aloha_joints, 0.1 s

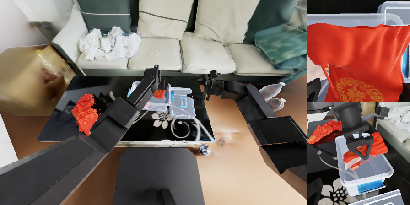R joints -19 32 13 -77 -37 67 20, 543 -166 289, 31 91 -29, 95 -33 0, 99. L joints 32 1 -37 73 23 29 -79, 611 4 199, 26 -18 -95, -14 -98 15, 92. Torso joints 140. Base. Camera 217 27 696, 50 1 -86, 0 -100 -1
[0.555, 0.018, -0.648, 1.269, 0.400, 0.507, -1.383, 0.92, -0.332, 0.558, 0.231, -1.342, -0.643, 1.169, 0.342, 0.99, 0.140, 0.000, 0.000, 0.000]

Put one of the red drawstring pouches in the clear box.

[0.555, 0.018, -0.649, 1.259, 0.413, 0.502, -1.349, 0.89, -0.332, 0.558, 0.231, -1.342, -0.643, 1.169, 0.342, 0.99, 0.140, 0.000, 0.000, 0.000]
